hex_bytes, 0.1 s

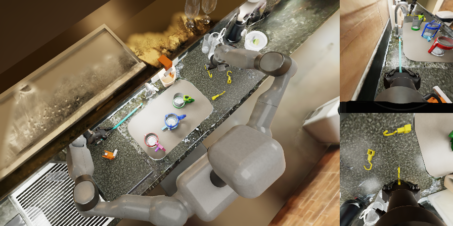R 272 1231 696, -7 97 22, -95 0 -32, 12. L -370 1241 267, 47 76 46, 70 0 -71, 12. Camera 1272, 0 96 29, 100 0 0

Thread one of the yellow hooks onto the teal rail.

81F8247DF7EF7FD7DFFFF80A831814800800800FFF
